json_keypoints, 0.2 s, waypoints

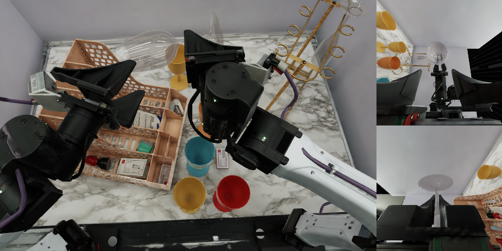R 354 -32 437, 100 -1 -3, -3 -7 -100, 9. L 270 86 429, 91 -42 0, 0 0 100, 87. Camera 17 -9 797, 40 -1 -92, -5 -100 -1
{"right": {"points": [234.3, -31.1, 441.1, 354.7, -31.2, 451.9, 353.8, -33.2, 423.0]}, "left": {"points": [161.1, 136.1, 429.1, 270.5, 86.4, 482.1, 270.1, 86.1, 375.5]}}

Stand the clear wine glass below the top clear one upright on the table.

{"right": {"points": [232.7, -31.8, 448.7, 352.8, -30.9, 457.7, 352.7, -31.4, 437.7]}, "left": {"points": [169.9, 133.0, 441.7, 276.0, 83.2, 501.2, 280.5, 80.4, 393.9]}}
